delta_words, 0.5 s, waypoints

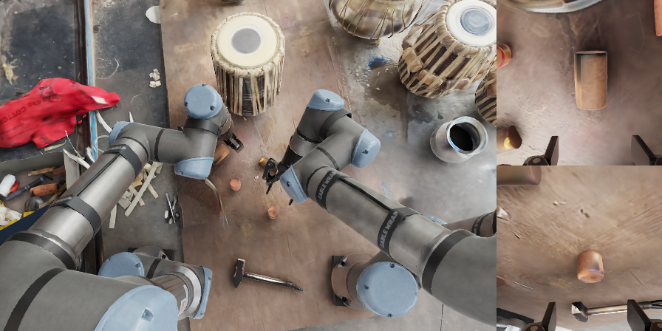R 77 899 149, -31 74 -59, 89 1 -45, 67. L -73 907 328, 10 99 9, -69 0 73, 69. Camera 989, -1 97 26, 100 1 0

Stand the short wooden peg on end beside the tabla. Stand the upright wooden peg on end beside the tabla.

R left 13 down 66 near 33 close 1 L left 30 down 54 near 29 tipaway 10 tipright 10 open 1
